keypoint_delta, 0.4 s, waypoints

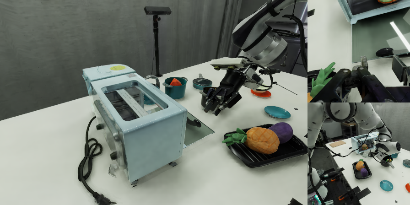R 209 356 524, -63 57 -52, -44 28 85, 42. Camera 445, -1 52 86, 100 2 0

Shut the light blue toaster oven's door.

R511555485491510526528490454
